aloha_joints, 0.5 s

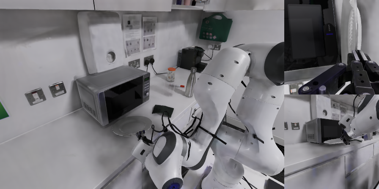R joints 93 -21 -39 -163 -94 99 54, 391 165 76, 85 -42 -30, -28 13 -95, 4. Camera 17 523 626, 60 -62 -51, -72 -70 0
[1.627, -0.360, -0.685, -2.837, -1.638, 1.728, 0.947, 0.05]

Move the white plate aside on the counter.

[1.623, -0.367, -0.684, -2.840, -1.658, 1.728, 0.946, 0.00]
